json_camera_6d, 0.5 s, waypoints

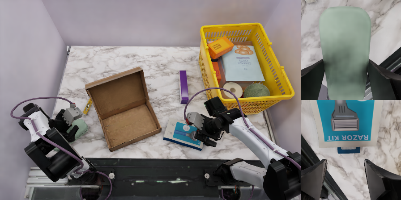R 264 169 945, -25 39 89, 33 -83 46, 65. L -378 154 955, 36 16 92, 67 64 -38, 72. Camera 983, 0 -48 -88
{"right": {"position": [0.264, 0.169, 0.945], "rotation": [-0.911, -0.404, -0.082, 0.327, -0.828, 0.456], "gripper": 0.065}, "left": {"position": [-0.378, 0.154, 0.955], "rotation": [0.652, -0.748, -0.123, 0.666, 0.643, -0.378], "gripper": 0.072}}

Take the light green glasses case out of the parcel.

{"right": {"position": [0.264, 0.169, 0.945], "rotation": [-0.911, -0.405, -0.081, 0.327, -0.827, 0.457], "gripper": 0.066}, "left": {"position": [-0.379, 0.166, 0.992], "rotation": [0.648, -0.752, -0.122, 0.679, 0.643, -0.354], "gripper": 0.055}}
